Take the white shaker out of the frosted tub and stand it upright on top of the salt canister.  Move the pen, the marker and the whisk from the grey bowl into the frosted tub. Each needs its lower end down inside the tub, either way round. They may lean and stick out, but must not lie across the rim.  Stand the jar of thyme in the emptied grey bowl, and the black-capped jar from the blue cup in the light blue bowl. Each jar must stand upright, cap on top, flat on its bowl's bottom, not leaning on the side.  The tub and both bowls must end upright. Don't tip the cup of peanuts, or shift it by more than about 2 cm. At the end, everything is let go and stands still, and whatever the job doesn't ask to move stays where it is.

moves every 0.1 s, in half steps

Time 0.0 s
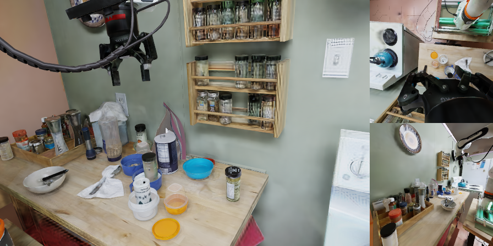C520 R472531397505598480412514545084e378469334

R499524518506498499500
R497548538511496498500
R495546538511496498500
R492558545514496499500
R492562554519498497500
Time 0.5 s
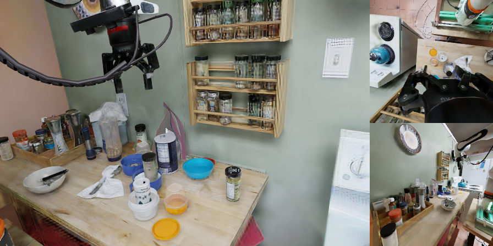C520 R473537402507599484411513543084e378469334

R491572561523498498500
R492556545518498499500
R490558547518498499500
R493560552523498498500
R491570561527496497500
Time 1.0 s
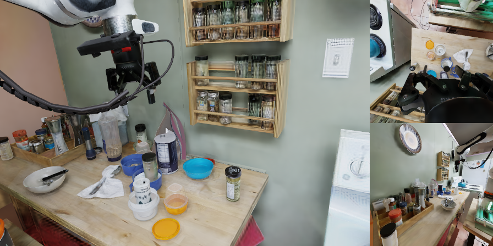C520 R472549412509599496409510541084e379469334

R491558549521498498500
R489562549523496498500
R491564553525496498500
R491572561529494497500
R492558547523494498500
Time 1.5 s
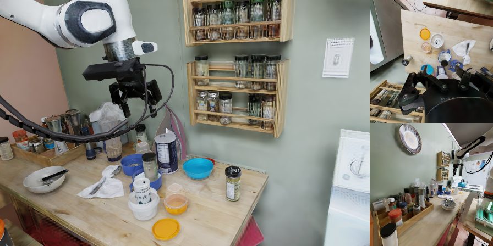C520 R471561422512599510409507540084e381468334

R494560548523492498500
R495562552523492498500
R495570560527490499500
R496558548520492500500
R496562548520492500500
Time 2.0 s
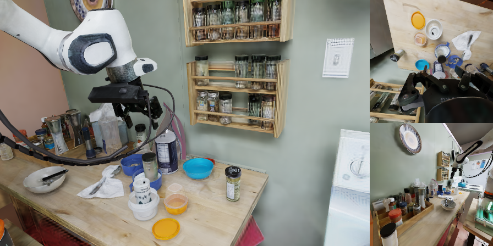C520 R470572431513596523407503538084e385468336

R497564550521492498500
R496570554523490496500
R499562542517492497500
R500558535513492498500
R503550529511494498500
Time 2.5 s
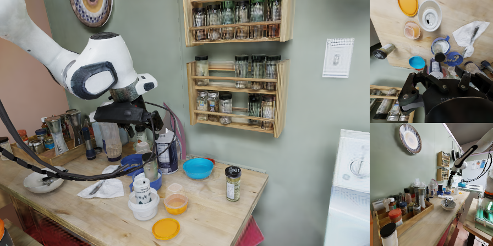C520 R469584439513593534406500535084e392467343

R503542527511494498500
R504538523509496497500
R505532519507496497500
R505526515505496497500
R504520513505496497500
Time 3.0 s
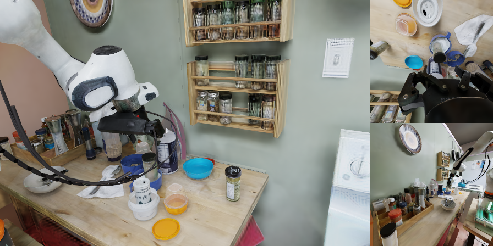C520 R469590443513592538406499533084e397467349

R504518511505496497500
R504516511505496497500
R504516511
R505512507
R505508505
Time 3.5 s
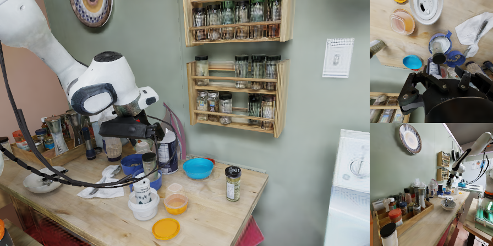C520 R468593444513591539405499532084e398467352

R508502503
R508500503
R508498503
R508496503
R506498503
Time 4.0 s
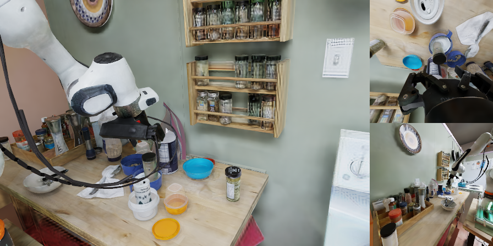C520 R469594445513591540405500532084e399467353

R506498503
R504498503
hold
hold
hold
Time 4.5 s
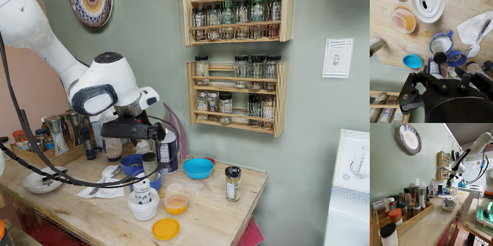C520 R469593445513591540405500531084e399467353

hold
hold
R498526498500500500485
R497552493502500500485
R499568494500500500488
R501574492
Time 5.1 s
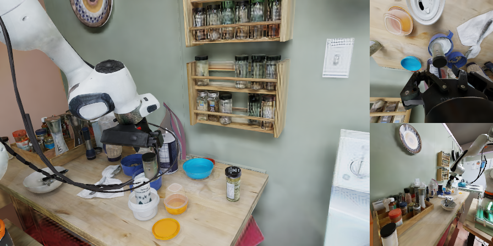C520 R468599444512590542405498532069e401468358

R505560497
R510546502
R511532504
R512524502
R508514501
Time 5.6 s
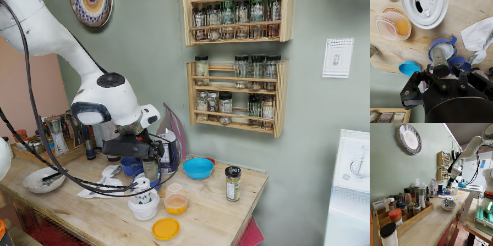C520 R468607444513591540405500532070e401469369

R506506501
R502500502500500500460
R500498502502500500460
R500498502502500500460
R500498502502500500460
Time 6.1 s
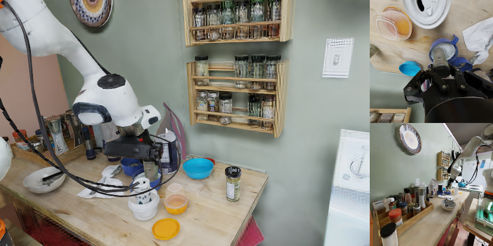C520 R469608444514591540405500532050e401470370

R498498500500500502460
R498498500500500502460
R498472500500500502460
R500446500
R496408499
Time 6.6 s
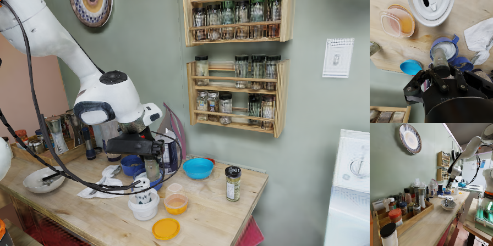C520 R471606445514592537405502530050e401469368

R489378496506504503490
R511372496509504506490
R538376495509504506490
R564412495508504503490
R581450502
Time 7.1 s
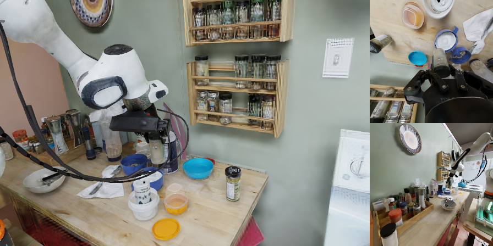C520 R478587445514590541405501532050e400467353

R584484507
R587508515
R591522524
R592526531
R590536540
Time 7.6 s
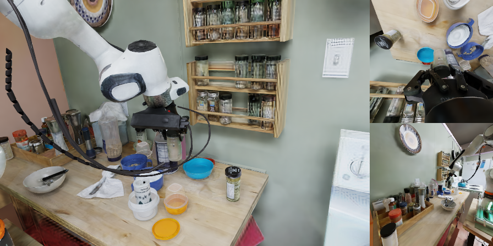C520 R493588446514590541406500533050e404469363

R587542546
R579546549
R560538537
R551536533
R541532532
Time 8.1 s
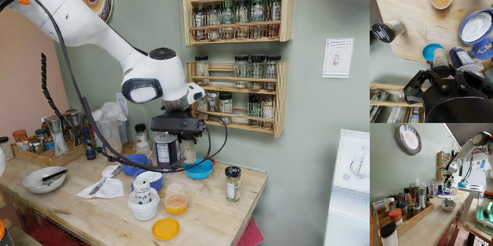C520 R505594452515591539406501533050e408475380

R533528530
R530524528
R524520525
R520516522
R517514519
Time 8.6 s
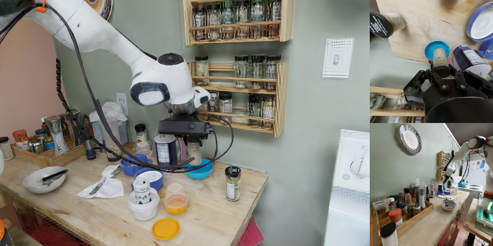C520 R509599455515591539405502533050e411479387

R515512519
R513512517
R511512516
R508508514
R504504511
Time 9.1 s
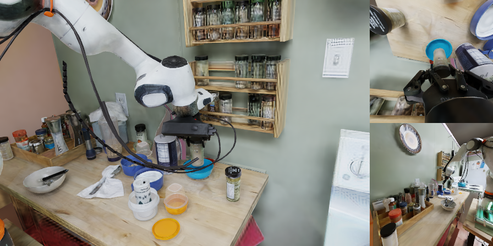C520 R511601457515591539405502532050e412481390

R503502509503498505490
R501500506503498505490
R499498506503498505490
R499498504
hold
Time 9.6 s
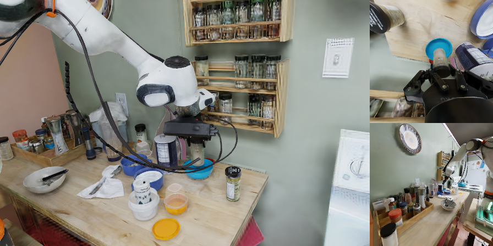C520 R512601458513591540405500532050e413481390

hold
hold
hold
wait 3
R500506500
R502512500
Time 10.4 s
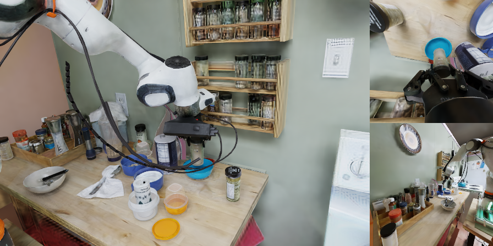C520 R511601458513591540405500532050e414481390

R504516501
R504520499
R504522499
R506522501
R506522501
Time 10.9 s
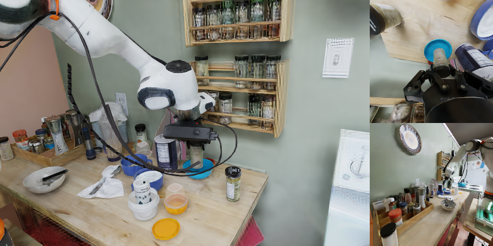C520 R511604458512591540405498531050e414482392

R508522501
R508518501
R508518499
R508518499
R510520500
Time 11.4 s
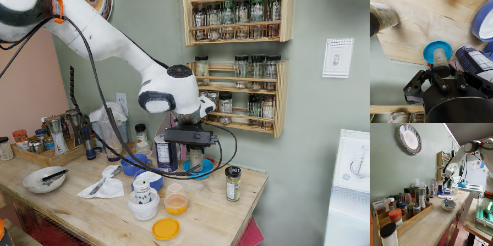C520 R511607458511591541405498531050e416484393

R510522500
R510522500
R512518500499502494490
R513512498499502494490
R513506498499502494490
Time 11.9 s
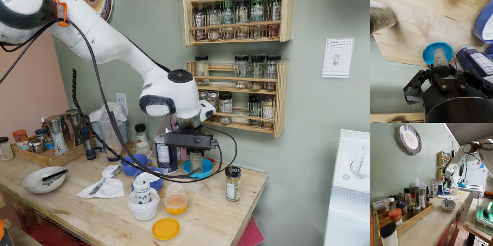C520 R511610459511591541405497531050e417485394

R511502498
R511500498
R511500498
R506502499
R504502499
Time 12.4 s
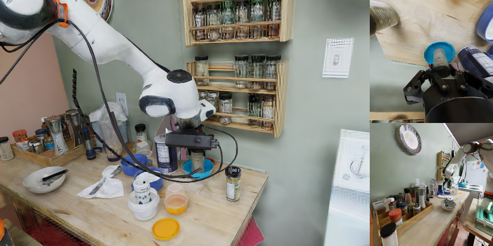C520 R512610459513590541405499531050e417485394

hold
hold
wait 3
R498506498
R500510498
R500514498
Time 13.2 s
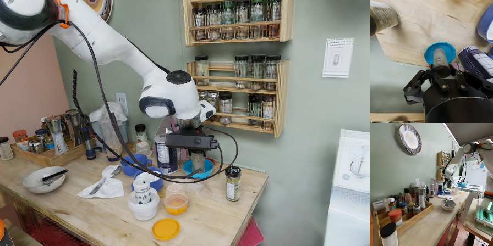C520 R512611458513590540405500532050e417486395

R500516498
R500512500
R500508500
R500508500500500500519
R500508500500500500519
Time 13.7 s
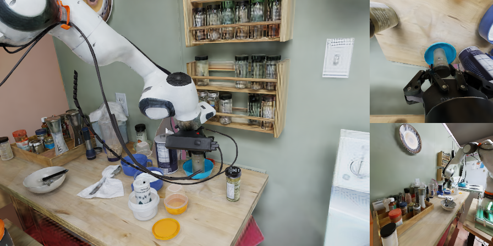C520 R512612458514590541405500532053e417486395

R500508500498500502519
R500506500498500502513
R500506500
R498504500
R494476487
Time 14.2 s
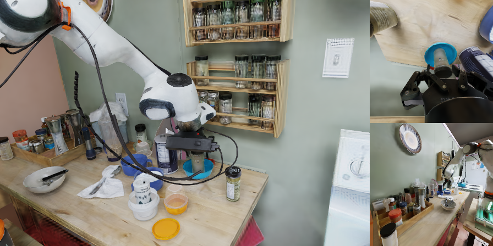C520 R512613458514590540405500532069e417486395

R490444474
R480406454497502504500
R463372436495506505500
R434382423494510511509
R409404419494512513509
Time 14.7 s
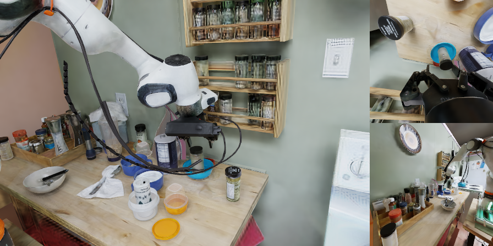C520 R514598451517592535406504534075e413479387

R393434414491512517507
R402464432493510515500
R402480432493510515500
R400490431491512515500
R398494423489514514500
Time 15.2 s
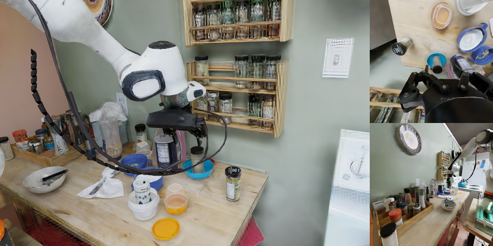C520 R503592439514595527408503539078e407471371

R410494437492512513500
R406494436494512513500
R404494434493514515500
R400496425489516514500
R414494436492512513500
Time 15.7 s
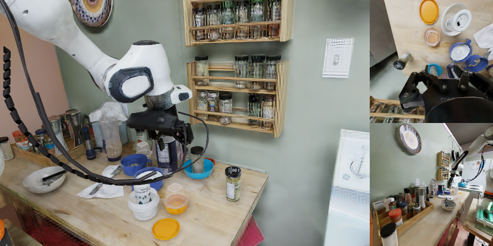C520 R491592428512598519411502545078e403468357

R412496434492512513500
R409498431492512513500
R405504426490514512500
R416502436492512511500
R423508442494510509500
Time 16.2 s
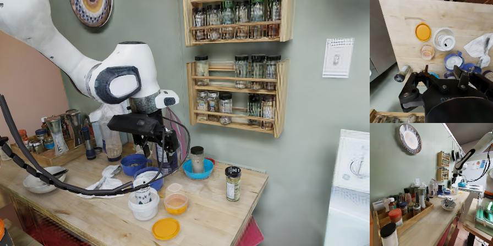C520 R480593418508599512414500551078e399467345

R432510449495508507500
R437514452495508505500
R442514459495506505500
R449512465495506505500
R455510470497506504500
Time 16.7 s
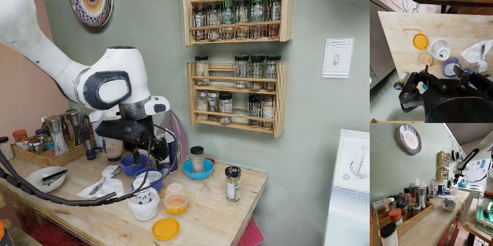C520 R473596412506599510415500553078e396467340

R461508471497506504500
R462508473497504504500
R464506473497504504500
R464506475495504503500
R467506478497504504500
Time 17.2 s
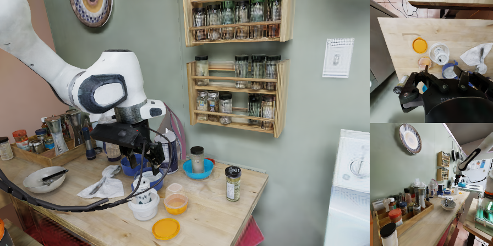C520 R470597410505599509416500554078e395467338

R471502483
R474500485
R476500486
R478500488
R478500488
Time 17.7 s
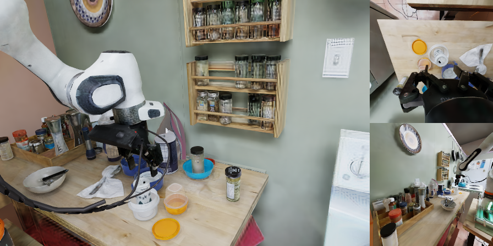C520 R469598409505600508416499554078e394468337

R480498488
R485498491
R492498497
hold
hold
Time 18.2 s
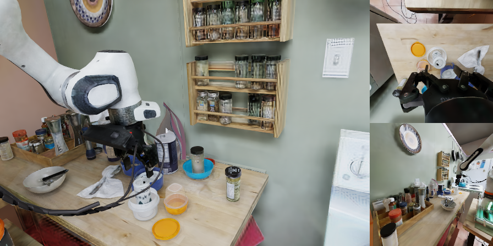C520 R467597408504600508417499555078e393468334

hold
R504502501
R504502501
R504502501
R504502501
R504502501
R504502501
R504502501
R504502501
R504500501
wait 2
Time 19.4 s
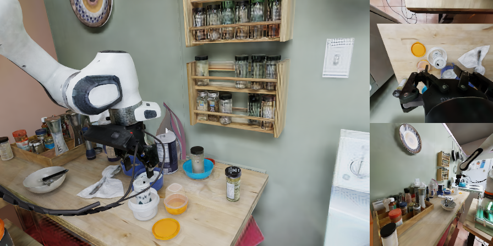C520 R467597407504600508417499555078e393468335

hold
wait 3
R498526502500500500492
R498550502500500500492
R499564504500500500494
R499572504
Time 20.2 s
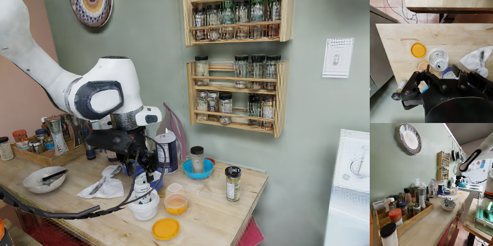C520 R467602407504600506417500556070e395467339

R497564506
R497552506
R499538506
R499530506
R499518506506498499500
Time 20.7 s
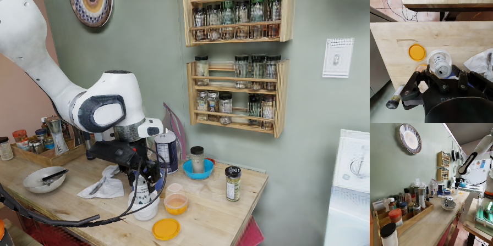C520 R467610407504600505417501556070e400467347

R497512506506498499500
R497506506506498499460
R495504507506498499460
R495504507506498499460
R495504507506498499460
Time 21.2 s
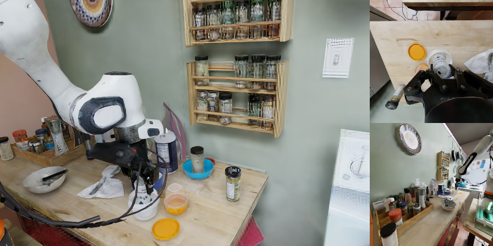C520 R468611407505600505417501556050e400467348

R495504503506498501460
R493504503504500501460
R492474497502500500460
R491444492
R490400488
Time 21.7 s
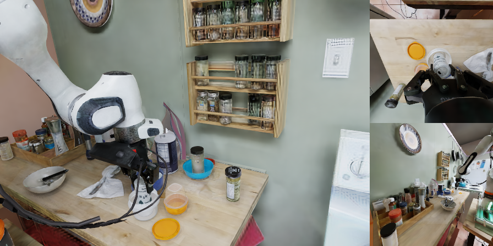C520 R467609408504600507416500555050e399467346

R493358484
R498326487
R502358486
R504354487501506496490
R510368512497506495490
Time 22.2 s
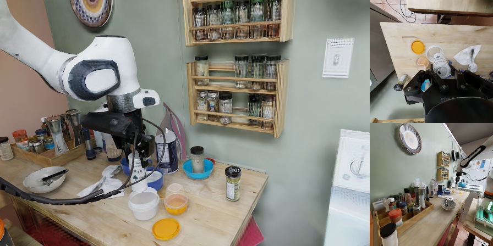C520 R466587409502599511415496553050e389469329

R519366542494506497490
R525392567492506497490
R525424586492506499490
R527452590492508499490
R525476567490508500490
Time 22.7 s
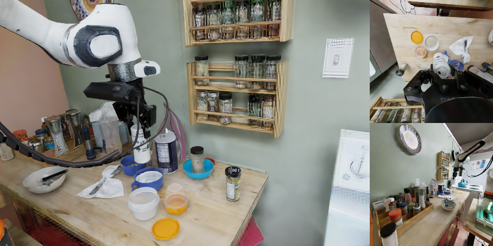C520 R469571422504599512415497552050e390469330

R528486570490508500490
R529490574490508500490
R533490587492508501490
R527490574492508499490
R531492579492508499490
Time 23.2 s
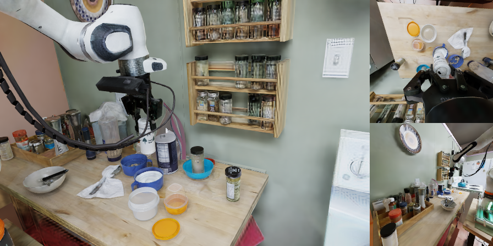C520 R472571435504599511415497552050e395467343

R532494585492508499490
R534492595494508499490
R529492578494508499490
R528494580494508499490
R530496585494506499490
